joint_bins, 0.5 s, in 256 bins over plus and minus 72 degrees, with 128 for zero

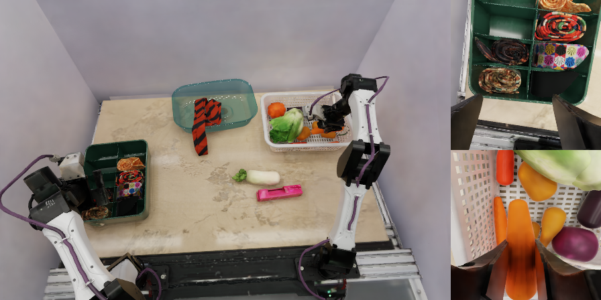R joints -13 138 140 -89 -22 -106, 478 -383 118, 12 35 -93, 99 3 14, 31. L joints 37 58 59 -54 17 21, 217 419 191, 62 11 -78, 18 -98 1, 86. Camera -97 18 961, 51 -2 -86, -5 -100 -1

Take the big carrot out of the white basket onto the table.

126 105 97 130 127 131 54 128 128 128 128 128 128 255
